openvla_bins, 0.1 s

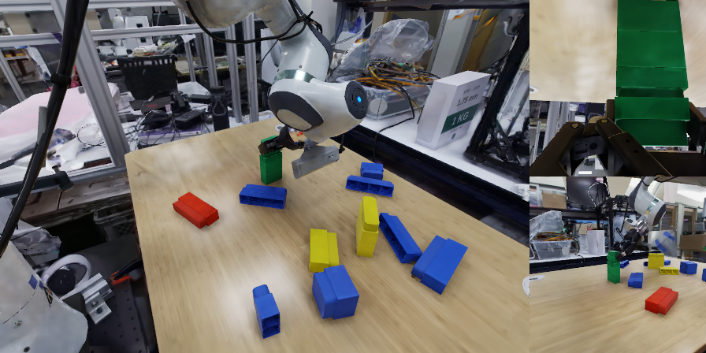R 21 -85 770, -43 15 89, -83 34 -45, 63. Camera 474, -4 -83 -55

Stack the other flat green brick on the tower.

128 130 129 128 128 128 69
